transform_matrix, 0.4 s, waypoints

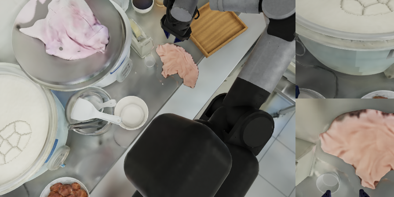R 323 -440 167, 11 -6 -99, -99 -8 -10, 30. L 346 404 300, 76 -33 -57, -41 -91 -2, 103. Camera 117 -4 1072, 14 -19 -97, -80 -60 0
right matrix: 0.074 -0.992 0.106 0.323 -0.995 -0.081 -0.063 -0.440 0.071 -0.100 -0.992 0.167; gripper: 0.030
left matrix: 0.511 -0.411 0.755 0.346 -0.245 -0.911 -0.330 0.404 0.824 -0.016 -0.566 0.300; gripper: 0.103

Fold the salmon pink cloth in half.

right matrix: -0.132 -0.991 -0.006 0.320 -0.991 0.132 -0.001 -0.448 0.002 0.006 -1.000 0.149
